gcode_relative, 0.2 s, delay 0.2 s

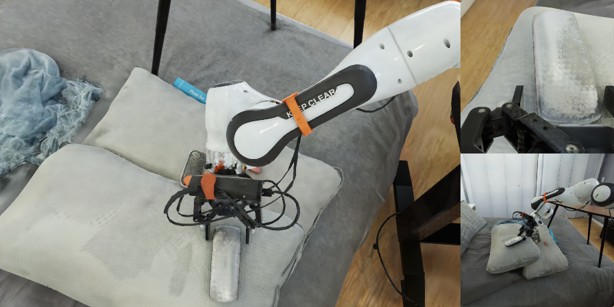R 738 269 -204, -6 71 -70, 99 -5 -14, 85. Camera 716 499 682, 3 -45 -89, -100 -8 0

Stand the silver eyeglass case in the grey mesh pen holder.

G91 G1 X0.7 Y1.9 Z0.2 A0.3 B0.1 C-0.1 S23.3
